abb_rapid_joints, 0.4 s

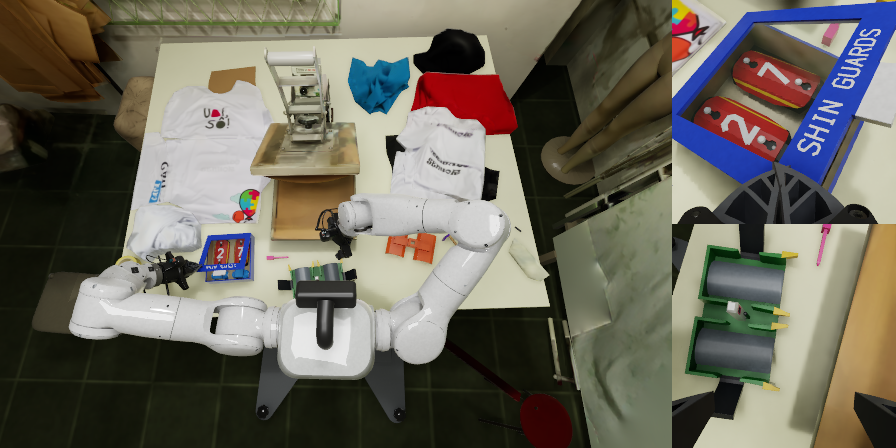R joints 36 -60 -41 -122 71 32 32, 280 -11 256, -8 29 -95, 95 30 1, 77. L joints 102 26 -29 -90 -67 -39 -37, 212 490 149, 33 -47 -82, -82 -57 0, 0. Camera -15 -31 1343, 32 2 -95, 2 -100 -1
T_ROB_R: MoveAbsJ [35.9,-60.1,-41.3,-121.8,71.5,31.7,31.7], vmax, fine, tool0;
T_ROB_R: g_MoveTo 77.1;
T_ROB_L: MoveAbsJ [101.9,25.8,-28.8,-89.6,-66.8,-38.6,-36.7], vmax, fine, tool0;
T_ROB_L: g_MoveTo 0.0;

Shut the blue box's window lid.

T_ROB_R: g_MoveTo 77.8;
T_ROB_L: MoveAbsJ [103.4,21.7,-28.7,-87.6,-63.7,-39.1,-33.9], vmax, fine, tool0;
